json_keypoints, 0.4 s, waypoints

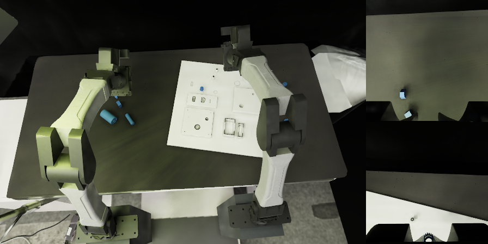R 535 -224 84, 66 1 -75, 2 -100 0, 13. L 459 177 83, 54 -6 -84, -10 -99 1, 32. Camera -20 -8 877, 40 -2 -92, -9 -100 -1
{"right": {"points": [455.6, -225.2, 174.0, 535.0, -208.0, 84.2, 535.5, -240.7, 84.3]}, "left": {"points": [394.3, 184.3, 184.0, 456.1, 151.0, 83.3, 461.3, 202.4, 82.7]}}

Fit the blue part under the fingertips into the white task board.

{"right": {"points": [480.1, -201.5, 170.8, 559.3, -184.2, 81.8, 561.3, -204.1, 81.9]}, "left": {"points": [393.1, 221.7, 181.7, 459.5, 194.1, 82.2, 460.2, 245.5, 81.7]}}
